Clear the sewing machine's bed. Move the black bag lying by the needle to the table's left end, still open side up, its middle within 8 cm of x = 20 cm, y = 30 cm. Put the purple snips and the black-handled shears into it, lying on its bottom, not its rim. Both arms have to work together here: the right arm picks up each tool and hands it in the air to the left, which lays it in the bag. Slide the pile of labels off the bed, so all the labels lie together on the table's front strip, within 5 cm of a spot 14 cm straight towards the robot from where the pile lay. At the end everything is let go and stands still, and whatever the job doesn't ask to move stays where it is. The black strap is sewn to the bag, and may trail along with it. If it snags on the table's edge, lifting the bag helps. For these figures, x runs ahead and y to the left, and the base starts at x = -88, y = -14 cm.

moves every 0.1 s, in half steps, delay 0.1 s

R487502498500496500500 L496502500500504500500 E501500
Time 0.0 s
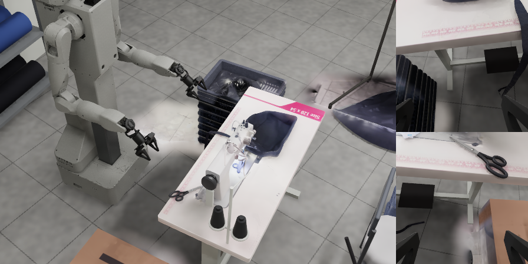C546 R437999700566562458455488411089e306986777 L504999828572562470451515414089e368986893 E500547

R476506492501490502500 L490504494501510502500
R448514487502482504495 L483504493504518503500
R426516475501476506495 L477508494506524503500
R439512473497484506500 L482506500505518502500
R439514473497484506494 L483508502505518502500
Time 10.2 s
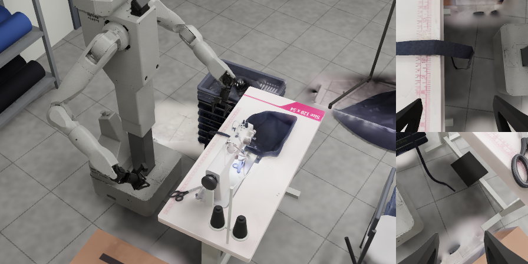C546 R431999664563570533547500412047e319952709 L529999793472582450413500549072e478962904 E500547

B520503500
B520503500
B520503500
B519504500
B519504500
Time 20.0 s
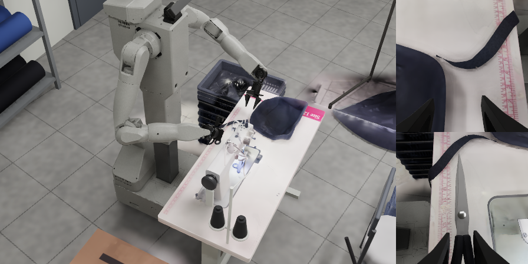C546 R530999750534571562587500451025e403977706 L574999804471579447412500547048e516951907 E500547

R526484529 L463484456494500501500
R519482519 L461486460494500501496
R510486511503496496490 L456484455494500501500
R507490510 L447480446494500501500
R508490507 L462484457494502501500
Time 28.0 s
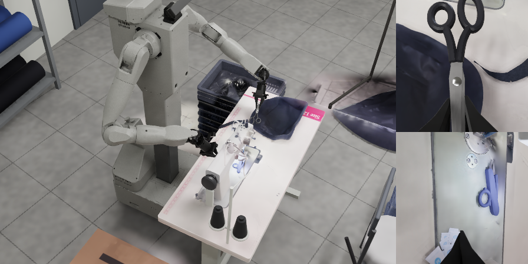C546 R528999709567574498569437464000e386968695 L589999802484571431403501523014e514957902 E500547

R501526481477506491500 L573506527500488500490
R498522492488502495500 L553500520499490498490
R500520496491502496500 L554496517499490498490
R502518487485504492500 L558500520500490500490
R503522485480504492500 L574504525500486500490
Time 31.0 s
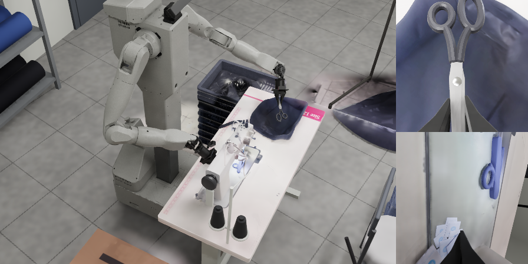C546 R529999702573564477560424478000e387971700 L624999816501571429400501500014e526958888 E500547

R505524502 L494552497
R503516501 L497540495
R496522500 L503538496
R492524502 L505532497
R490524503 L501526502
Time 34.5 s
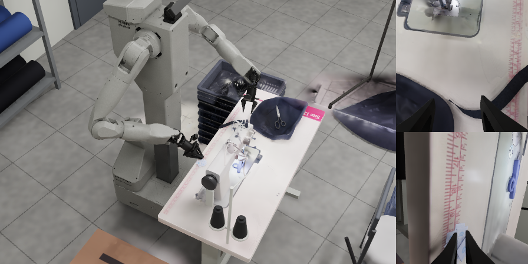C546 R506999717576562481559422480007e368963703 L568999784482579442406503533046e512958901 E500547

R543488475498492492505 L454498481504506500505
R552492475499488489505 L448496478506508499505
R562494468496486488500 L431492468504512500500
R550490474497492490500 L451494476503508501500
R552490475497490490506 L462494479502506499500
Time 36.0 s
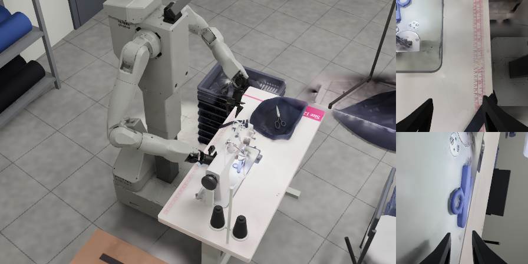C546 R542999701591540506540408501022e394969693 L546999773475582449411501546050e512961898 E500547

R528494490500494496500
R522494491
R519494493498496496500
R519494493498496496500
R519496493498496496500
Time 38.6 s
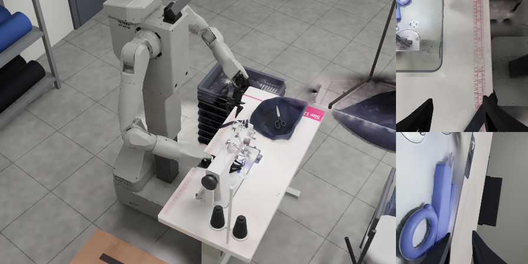C546 R561999700594532512532405503022e412974696 L546999773475582449411501546050e512961898 E500547

R487530500
R476528506497500508500
R466528513498500510500
R453528527499500512500
R442528537499498512500
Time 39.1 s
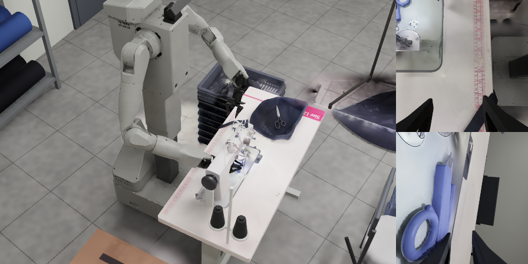C546 R560999702594532512532405504022e410974697 L546999773475582449411501546050e512961898 E500547

R437528535499498512500
R437528535498500513500
R437528535498500514500
R438528537500498513500
R438528537499498512500
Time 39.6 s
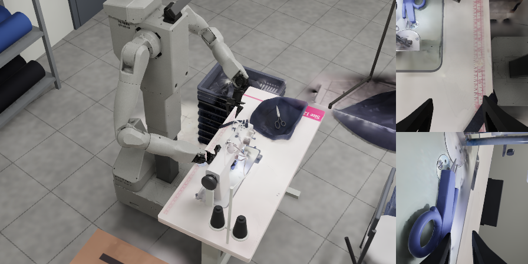C546 R551999708593536512536407504022e402973697 L546999773475582449411501546050e512961898 E500547

R437528535499500512500
R436530538500498513500
R436530538500498513500
R435528536498498514500
R435528536498498514500
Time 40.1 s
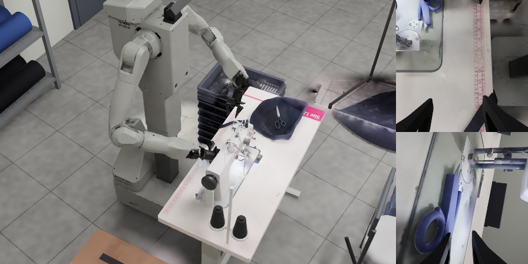C546 R541999715591539511539408505022e394971697 L546999773475582449411501546050e512961898 E500547

R435530536500498513500
R437530535500500513500
R434530537500500513500
R433530540498498514500
R433530540498498514500
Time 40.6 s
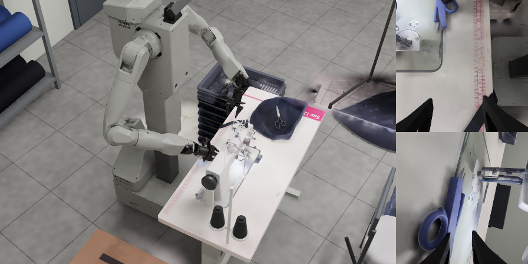C546 R530999722589543511543410506022e386968697 L546999773475582449411501546050e512961898 E500547

R435528536500498513500
R441528530500500513500
R448528525500500513500
R462516518501498511500
R470504511500498509500
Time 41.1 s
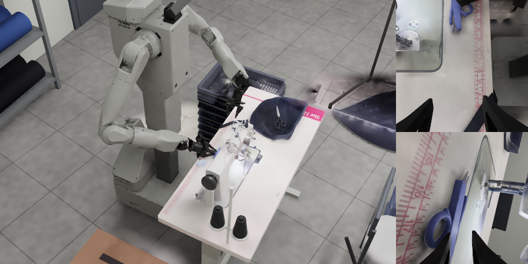C546 R523999728588547511546412506022e381966696 L546999773475582449411501546050e512961898 E500547

R475482504500500509500
R481462499501502506500
R479468486501506506496
R474484471500512509500
R462504466502516512490
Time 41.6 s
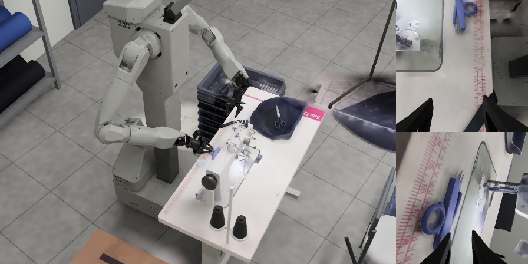C546 R518999726585553509553415504019e377962694 L546999773475582449411501546050e512961898 E500547

R458512472502514512493
R468512483501508511500
R479506486502508508500
R482502482501508506500
R482502482500508504500
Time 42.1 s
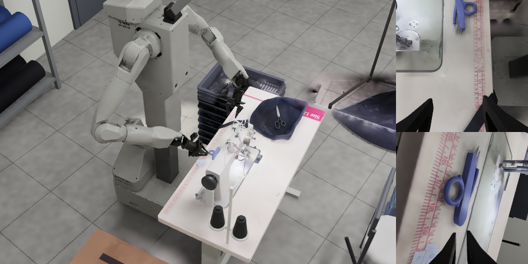C546 R512999721580559502559420498011e373959692 L546999773475582449411501546050e512961898 E500547

R479506486501506506500
R484506490501506506500
R486504490500506504489
R487502489500506504489
R483504489500504504500
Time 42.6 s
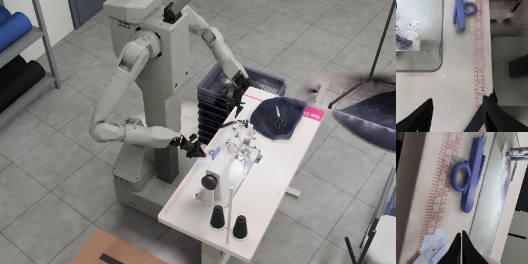C546 R508999718578562498562422495000e371958692 L546999773475582449411501546050e512961898 E500547

R489502492
R493502495
R496500497
R496500497
R497500499
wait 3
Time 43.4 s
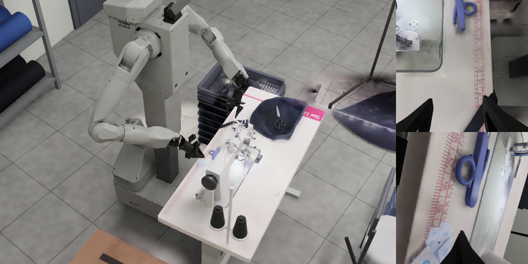C546 R507999717577563498563423494000e370957692 L546999773475582449411501546050e512961898 E500547

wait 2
R497512499501502502500
R496522497
R497534495
R497544495
R498536501
R497530506
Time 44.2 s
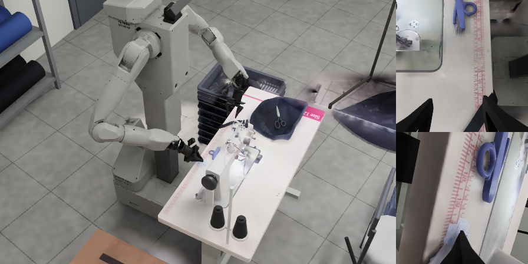C546 R506999714577564496564423494000e370958693 L546999773475582449411501546050e512961898 E500547

R494524505
R489526506
R480524506501500506500
R476522506501500506500
R463522508502500508500
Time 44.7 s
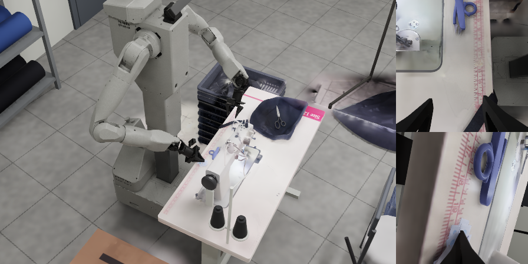C546 R507999714579561496561421494000e371959694 L546999773475582449411501546050e512961898 E500547

R455522512502500508500
R456522514502500508500
R461522511502498508500
R471510509502498508500
R476498506502500508500
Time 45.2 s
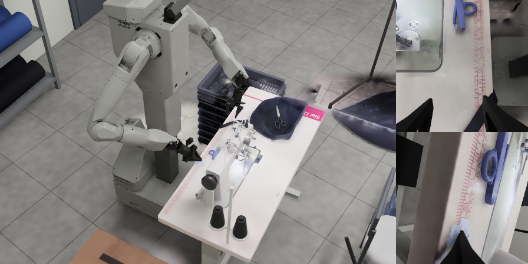C546 R503999716579561496561421493000e368958694 L546999773475582449411501546050e512961898 E500547

R487480505506500508500
R499464503510500506500
R516470496518498509500
R529478494527496513500
R534488496531494516500
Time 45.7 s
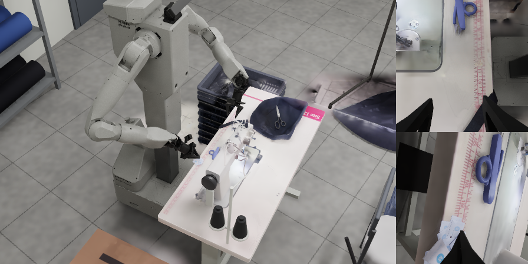C546 R500999718573569505569429485000e367954690 L546999773475582449411501546050e512961898 E500547

R540484490532496513500
R538488487532498513500
R537490490532498513500
R538490491532496515500
R540488490532496513500
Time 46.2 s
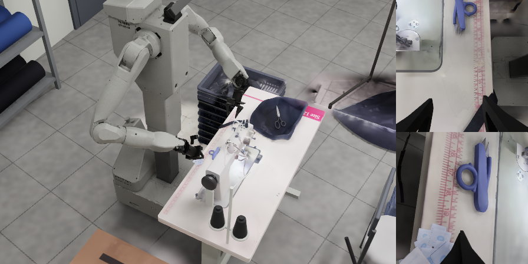C546 R507999717559574531580450468000e376956686 L546999773475582449411501546050e512961898 E500547

R544486493532498513500
R539490493530498514500
R530494493517498507500
R528494492516498505500
R523494497521498510500
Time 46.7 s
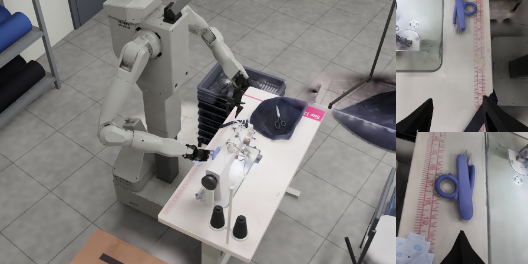C546 R514999716551571549585466460000e385960685 L546999773475582449411501546050e512961898 E500547

R521498498521500510500
R522492495511500503500
R517498498517498507514
R513504500527496513514
R516508496532498515532
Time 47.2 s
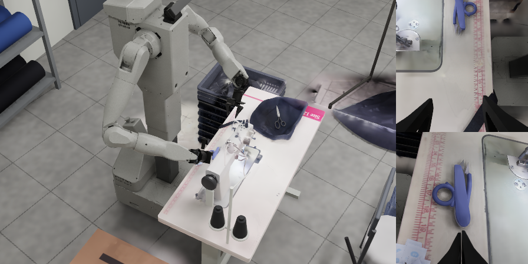C546 R516999716544566561589481458007e390962686 L546999773475582449411501546050e512961898 E500547

R517506498532498515521
R512508498526500511521
R512506498519500506511
R509502500508500503506
R508502498
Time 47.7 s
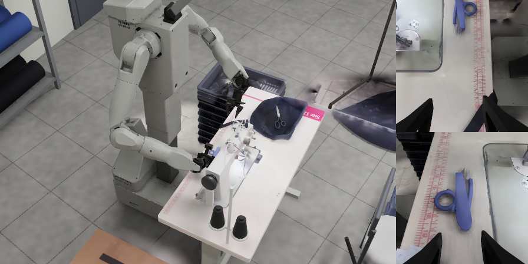C546 R517999715536555576590501457041e398966688 L546999773475582449411501546050e512961898 E500547

R504500500
R504500500
R504500498
R504500498
hold
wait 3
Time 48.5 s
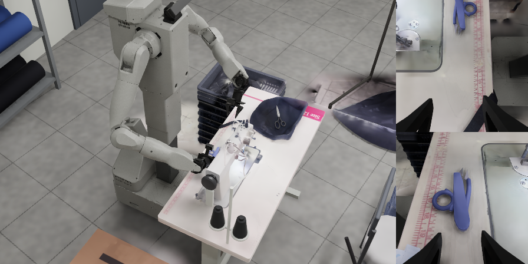C546 R518999715536555576590500456041e399967689 L546999773475582449411501546050e512961898 E500547

hold
R506504511
R511508521502498499500
R520518535
R522528543
R517530536
R510526524500498500500
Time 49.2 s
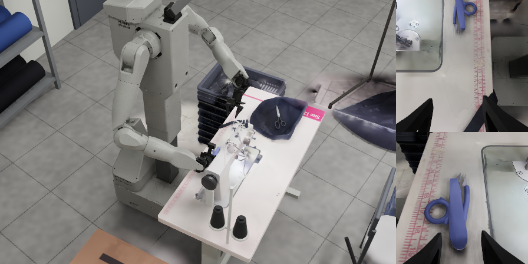C546 R521999721536554576590500457041e402969691 L546999773475582449411501546050e512961898 E500547

R505518509
R504510503
R498508501500500500460
R497508499500500500460
R498508496498500501474
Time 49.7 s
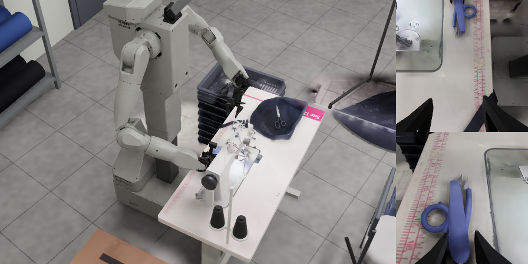C546 R523999724536552577591499458024e405971694 L546999773475582449411501546050e512961898 E500547

R496508497498500501480
R496508497498500501480
R495508498498500501480
R495506498
R497506499
R499498498
R499492498
R499470512
R503448523
R505434549502502499490
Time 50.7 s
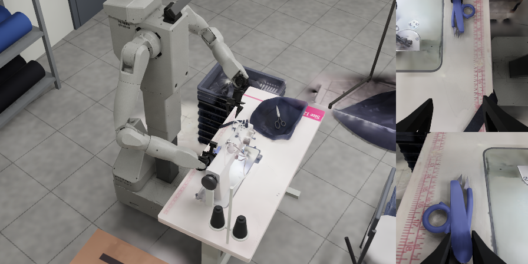C546 R523999725536554576591500458021e404971694 L546999773475582449411501546050e512961898 E500547

R512428566
R515436576
R519448571
R525454566504500498490
R526458568
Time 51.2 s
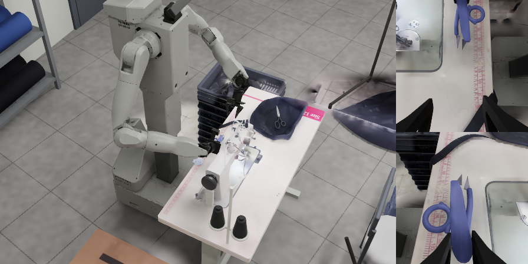C546 R526999737537556574590500456021e401971694 L546999773475582449411501546050e512961898 E500547

R525460561504500498490
R522468547
R521470536
R517474529
R512478523
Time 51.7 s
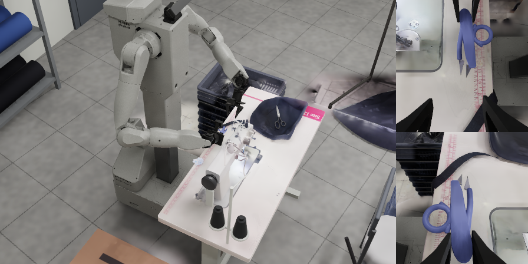C546 R531999749537555574589500455021e404974698 L546999773475582449411501546050e512961898 E500547

R508480520504500498490
R509482518
R508482520
R508482520
R507480519
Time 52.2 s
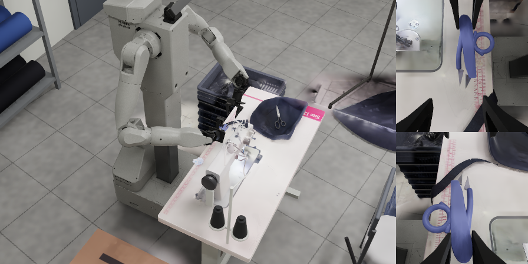C546 R532999752538555574589501454021e405975700 L546999773475582449411501546050e512961898 E500547

R509480518
R506484512
R505486509
R503488505
R503488505
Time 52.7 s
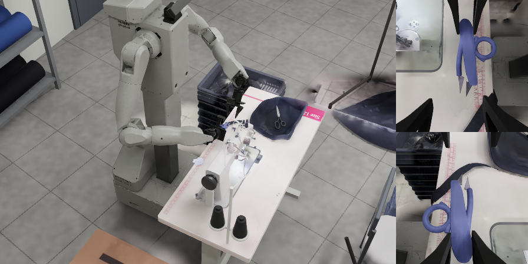C546 R534999754538555575589501454021e406975700 L546999773475582449411501546050e512961898 E500547

R503488505
R503490505
R502492504
R501494502
hold
hold
